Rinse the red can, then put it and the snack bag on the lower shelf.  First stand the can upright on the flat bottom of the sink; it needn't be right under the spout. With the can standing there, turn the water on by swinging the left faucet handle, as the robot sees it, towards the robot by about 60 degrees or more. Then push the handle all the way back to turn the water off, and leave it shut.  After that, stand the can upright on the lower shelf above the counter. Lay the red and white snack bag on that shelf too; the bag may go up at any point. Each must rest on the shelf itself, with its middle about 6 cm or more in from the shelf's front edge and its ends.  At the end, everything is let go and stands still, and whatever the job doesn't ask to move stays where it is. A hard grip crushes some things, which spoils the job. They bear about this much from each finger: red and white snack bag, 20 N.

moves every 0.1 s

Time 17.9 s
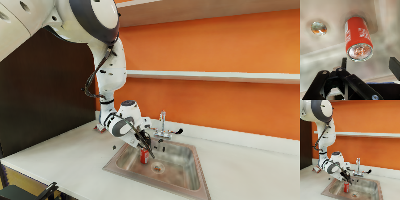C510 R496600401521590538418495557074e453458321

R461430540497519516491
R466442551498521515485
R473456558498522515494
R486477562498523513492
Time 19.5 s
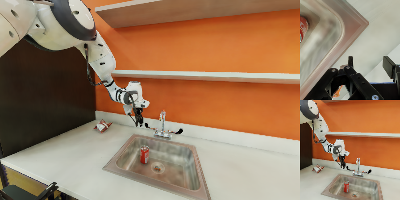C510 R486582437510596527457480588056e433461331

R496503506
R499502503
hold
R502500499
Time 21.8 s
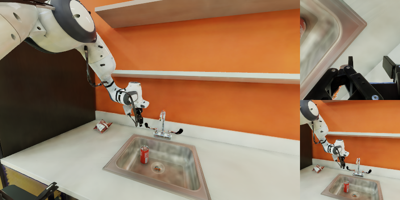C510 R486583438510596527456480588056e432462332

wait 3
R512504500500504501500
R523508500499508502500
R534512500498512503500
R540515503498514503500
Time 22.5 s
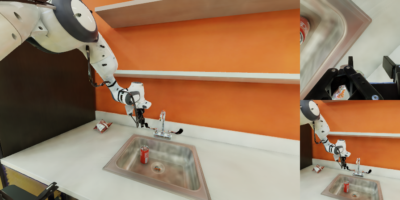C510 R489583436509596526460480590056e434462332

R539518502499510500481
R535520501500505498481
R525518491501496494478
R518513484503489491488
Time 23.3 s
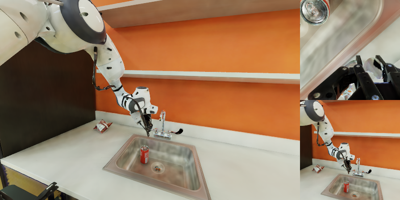C510 R505589426515594530447482583030e442462330

R529498470502483488500
R531497474502484487500
R529498480502486488500
R526498486501488489500
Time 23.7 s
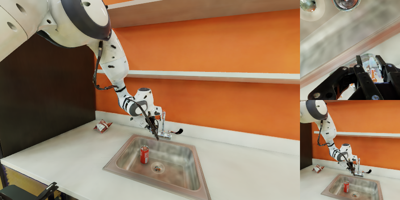C510 R512589419519592534434486574030e448460326

R517499492501492492500
R510499495500496495500
R506499498500498496500
R505499498500499497500
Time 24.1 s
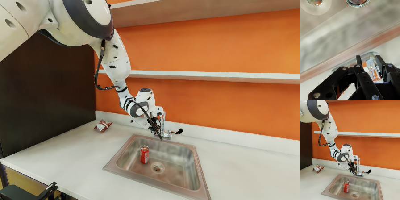C510 R515589417520591536429488570030e450460325

R505499499500499497500
R505500499500500497500
R505500499
R505500499
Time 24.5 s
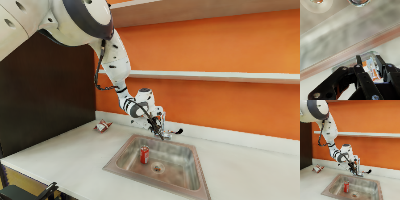C510 R515588417521591536428490568030e450459325

R504500499
R504500499
R503501500
R502501500
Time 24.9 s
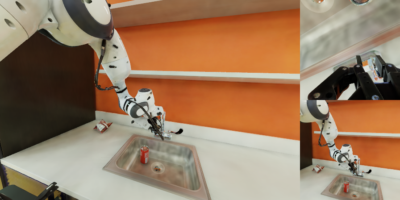C510 R516588417522591536428490569030e450459325

hold
hold
hold
hold
R489501506500504503500
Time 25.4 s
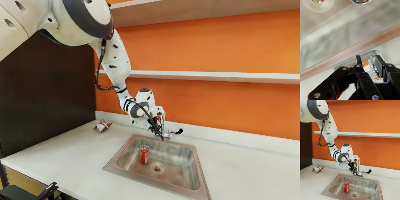C510 R516588417522591536429490570030e450459325

R478501511500510507500
R469502518499514511500
R463503524498516513500
R465502531498517514500
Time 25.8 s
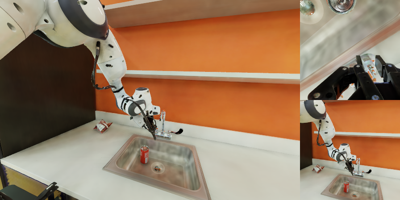C510 R509588420520592533440485579030e444460327

R470502536498518514500
R477503540498518514500
R483503541498517512500
R489504537498514510500
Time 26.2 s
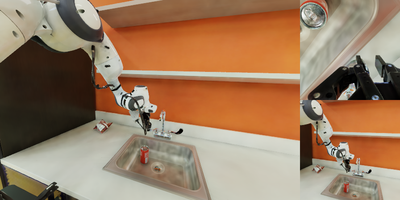C510 R502587428516595527457482588030e439462331

R493505534499511508500
R496506531499508507500
R497506528499506506500
R496506523499504505500
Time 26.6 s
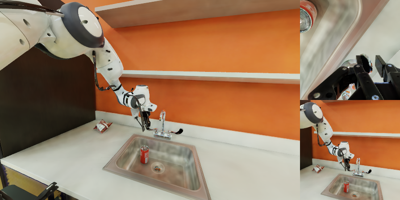C510 R502587434514596525466481592030e438466334

R495505521500503505500
R494505520500503504500
R494505520499503504500
R494505520499502504500
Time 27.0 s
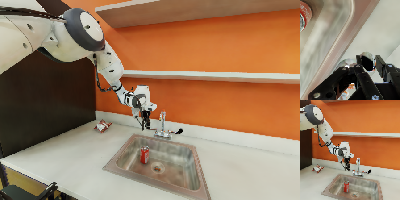C510 R503587436514596524469481593030e438468335

R494505519499502504500
R495505516500501504500
R495505513500500504500
R494505510500500504500
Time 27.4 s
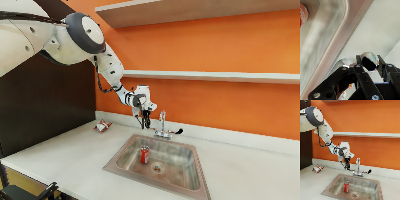C510 R503587439514596524471481594030e438470336

R494505509500500504500
R494505509500500504500
R494505509500499503500
R494505509500499503500
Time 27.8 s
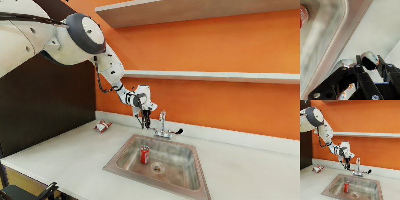C510 R503587439513597523472481594030e438470337

R494505509
R494505509
R494505509
R494505509
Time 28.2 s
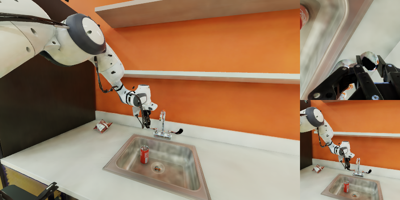C510 R503587439512597522472482594030e438471337

R494505509
R490507506501498501520
R487509504501498501520
R477506503501496501522
